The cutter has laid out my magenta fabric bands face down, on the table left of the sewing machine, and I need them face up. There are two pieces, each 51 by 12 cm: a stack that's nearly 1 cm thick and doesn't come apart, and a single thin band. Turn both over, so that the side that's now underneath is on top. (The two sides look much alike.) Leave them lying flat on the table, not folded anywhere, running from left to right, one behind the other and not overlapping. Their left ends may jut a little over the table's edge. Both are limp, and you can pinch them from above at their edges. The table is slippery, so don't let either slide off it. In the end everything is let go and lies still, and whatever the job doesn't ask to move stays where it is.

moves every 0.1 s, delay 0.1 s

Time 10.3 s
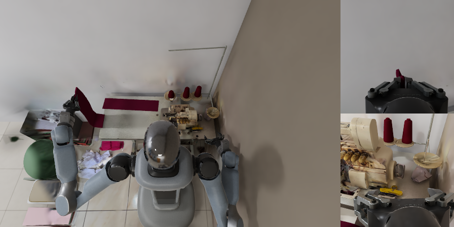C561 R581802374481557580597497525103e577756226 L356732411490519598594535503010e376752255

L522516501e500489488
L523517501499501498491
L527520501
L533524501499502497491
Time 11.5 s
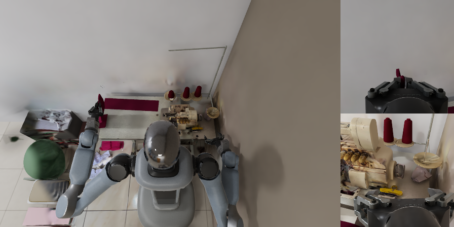C561 R581802374481557580597497525103e577756226 L383752414492520598597525502010e377750250

L525516501
L523515501499502498491
L526519503499501496491
L531523503499501496491
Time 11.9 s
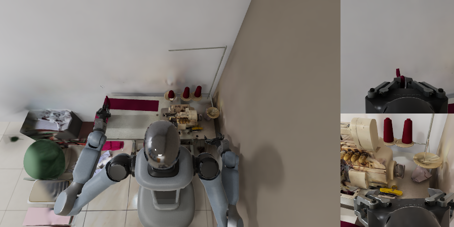C561 R581802374481557580597497525103e577756226 L393760415494522597598522501010e375750253

L523515502
L522515502499501497491
L526519503499501496491
L531523503498501496491
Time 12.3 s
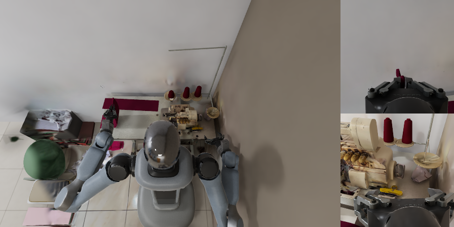C561 R581802374481557580597497525103e577756226 L403767416496523597599517500010e374751257

L521516503
L521515503499501497491
L524520503499501496491
L528525503499501496491
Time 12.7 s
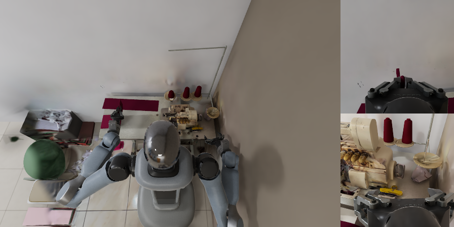C561 R581802374481557580597497525103e577756226 L414776417498525597599511499010e373756264

L519517502
L519517502499500497491
L523521503499500497491
L528526502498500497491
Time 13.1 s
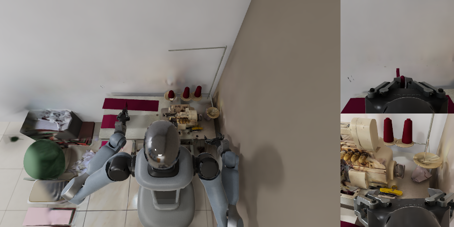C561 R581802374481557580597497525103e577756226 L423784418499526596600507499010e376763268

L519517502
L519518501499501498491
L522522501
L527528501498500498491
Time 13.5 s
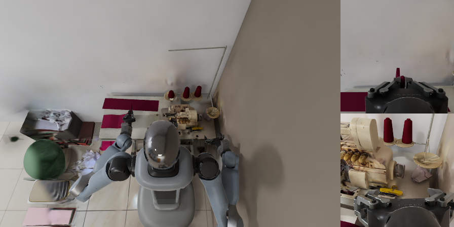C561 R581802374481557580597497525103e577756226 L432792419500527596600504499010e381771271

L519519501
L518519501
L522523501
L527529500
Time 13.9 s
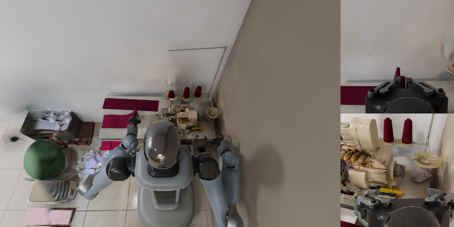C561 R581802374481557580597497525103e577756226 L440799420500528596600503499010e387777273

L518520500498500500491
L517521499
L521524500500500501491
L527531498
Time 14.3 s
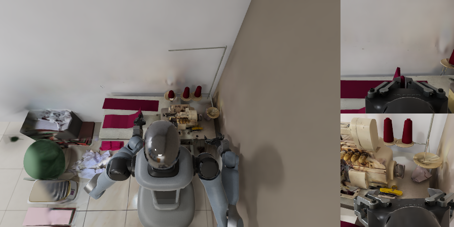C561 R581802374481557580597497525103e577756226 L449809420500529596600503499010e395783275

L518523499
L517522499499501501491
L521525499
L525529498
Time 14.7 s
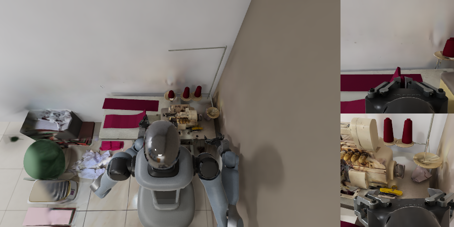C561 R581802374481557580597497525103e577756226 L456816420500529596600504499010e400788276

L518522499
L514518499499500501491
L514517499
L514516498
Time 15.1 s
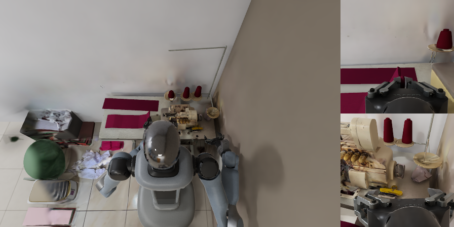C561 R581802374481557580597497525103e577756226 L463824420500529596600504499010e407791278

L511514499
L509511499
L508509499
L507508499
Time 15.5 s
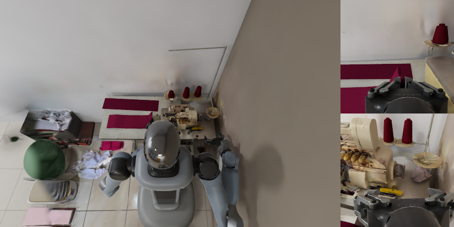C561 R581802374481557580597497525103e577756226 L466828420500530596600504499010e409793278

L507507499500500501491
L507508498
L507509498
L506509498
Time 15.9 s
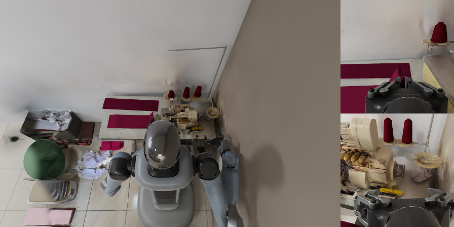C561 R581802374481557580597497525103e577756226 L468829420499528596600505500010e411794279

L504507498
L503506497
L503506497
L503506497
L503506497
L502505498
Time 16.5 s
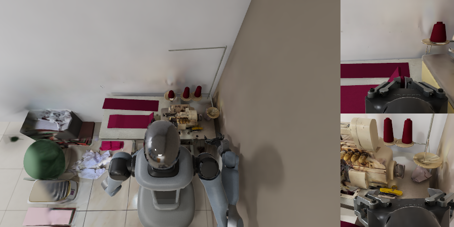C561 R581802374481557580597497525103e577756226 L469829420499528596600505499010e412794279

L501504498
L501503498
L500503499
L500503499
L500502499
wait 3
L484483500500500502491
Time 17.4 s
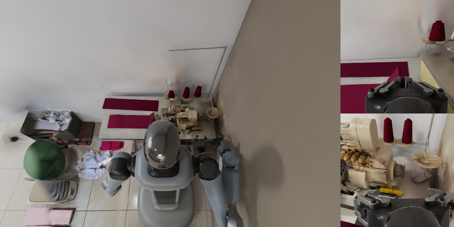C561 R581802374481557580597497525103e577756226 L469830420500529596600505499010e410793278

L468465501500500504491
L459450504502500504491
L464440507504500503491
L465439506504500503491
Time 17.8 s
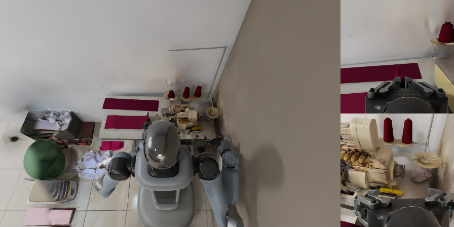C561 R581802374481557580597497525103e577756226 L453816419498533594599513498010e399786275

L465440505505500503491
L464440504506500504491
L465441502505500504491
L465441500506500503491
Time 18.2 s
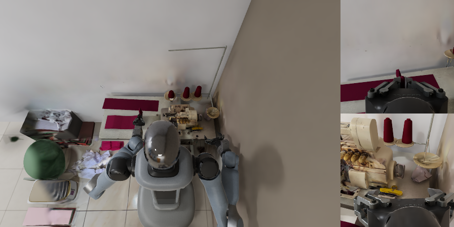C561 R581802374481557580597497525103e577756226 L439800419496531595598519499010e389778273

L466441499507500503491
L465444497506500504491
L464444496506501504491e470458488
L462447495507501505491e472454484
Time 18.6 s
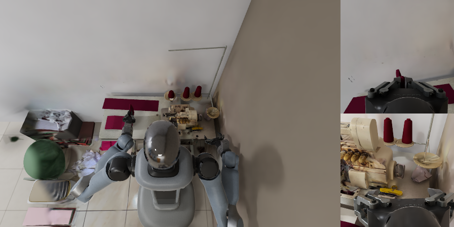C561 R581802374481557580597497525103e577756226 L423783416494527596597524499010e379765267

L460448495507500505491
L460452494506500504491
L459452493506500505491
L458454493505500505491
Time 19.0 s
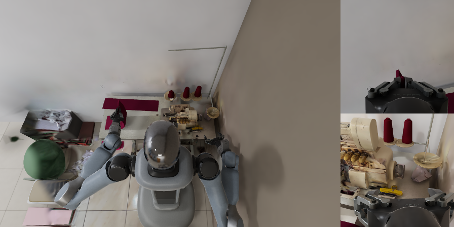C561 R581802374481557580597497525103e577756226 L402765412492521597595531501010e374750255

L458454493505500504491
L457454493505500504491
L455456494505499504491
L454455495504499503491
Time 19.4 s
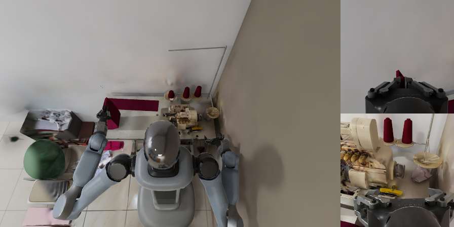C561 R581802374481557580597497525103e577756226 L387752409491518598594534502010e378746247

L455455495504500503491
L454454497504499504491
L453456497503499504491
L455455498503500504491
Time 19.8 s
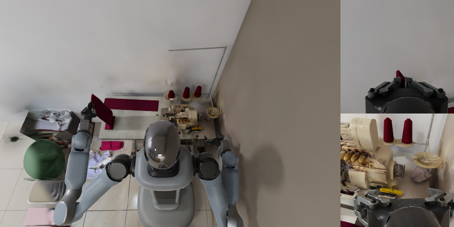C561 R581802374481557580597497525103e577756226 L368738407491517598593537502010e379746245

L454455498503499504491
L454456499503499503491
L454456498503500503491
L451458498502499503491
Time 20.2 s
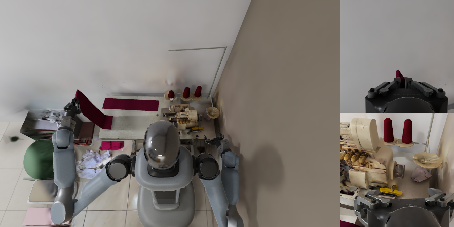C561 R581802374481557580597497525103e577756226 L350724405490516598592539502010e376743248

L449460498502499504491e486484513
L470474499502500503491e491488507
L489486500502499502491
L503492501
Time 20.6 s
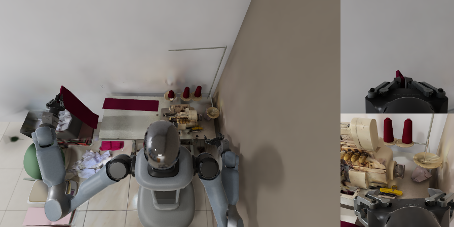C561 R581802374481557580597497525103e577756226 L336716404488517598591541504010e372739251

L505491501502501502491
L506491501502501502491
L506491501502501502491
L504492501
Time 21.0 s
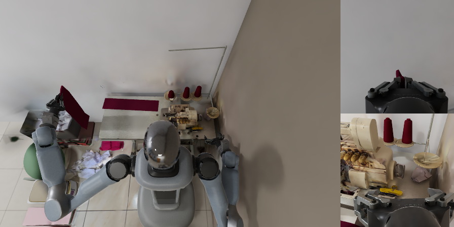C561 R581802374481557580597497525103e577756226 L337715404489516598591542504010e372739251

L501495501
L501497501
hold
hold
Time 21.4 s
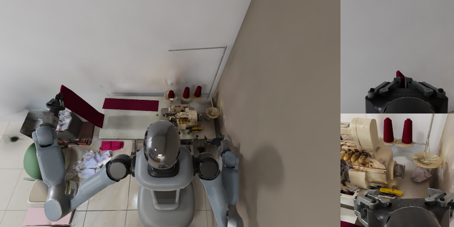C561 R581802374481557580597497525103e577756226 L337714405489515598591542504010e372739251

hold
hold
hold
hold
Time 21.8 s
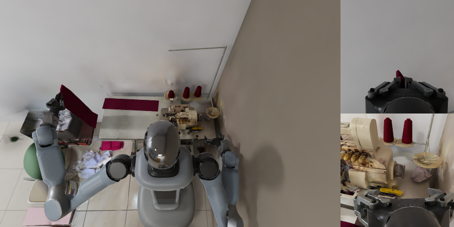C561 R581802374481557580597497525103e577756226 L337714405489515598591542504010e372739251

hold
hold
hold
hold
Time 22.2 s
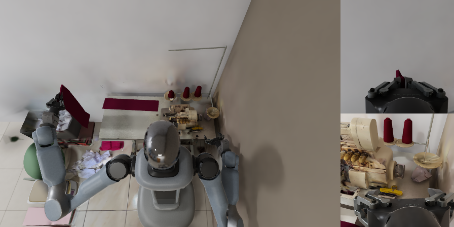C561 R581802374481557580597497525103e577756226 L337714405489515598591542504010e372739251

hold
hold
hold
hold
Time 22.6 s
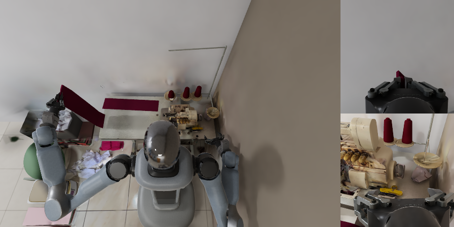C561 R581802374481557580597497525103e577756226 L337714405489515598591542504010e372739251

hold
hold
hold
hold
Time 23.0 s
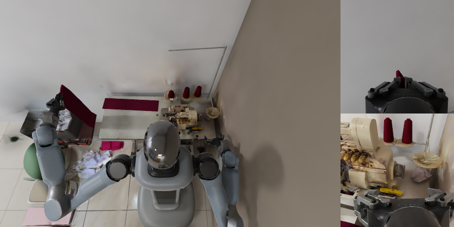C561 R581802374481557580597497525103e577756226 L337714405489515598591542504010e372739251

hold
hold
hold
hold
